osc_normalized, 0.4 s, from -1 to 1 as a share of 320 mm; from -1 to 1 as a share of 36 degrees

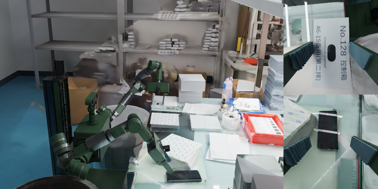R 590 -538 80, 57 10 -82, 16 -99 0, 86. L 472 389 17, 0 -43 -90, -100 9 -4, 77. Base. Camera 611 -1778 873, -11 93 -34, 99 12 0

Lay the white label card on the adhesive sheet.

[0.000, 0.000, 0.000, 0.000, 0.000, 0.000, -1.00, 0.005, 0.009, 0.041, 0.013, 0.013, 0.018, -0.66, 0.000, 0.000, 0.000]
